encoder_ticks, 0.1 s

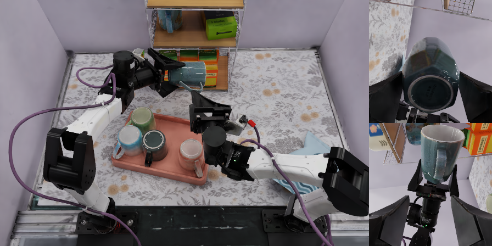R joints 65 83 47 31 61 100, 292 9 283, 100 7 -3, -3 11 -99, 61. L joints -14 94 68 7 40 -83, 411 60 265, 55 -79 -26, 22 -16 96, 78. Camera -185 26 975, 50 2 -86, 0 -100 -3
2785,2987,2585,2402,2745,3188,61,1883,3122,2825,2129,2501,1103,78

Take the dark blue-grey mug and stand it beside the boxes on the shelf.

2785,2987,2585,2403,2745,3188,60,1885,3119,2826,2190,2535,1086,37
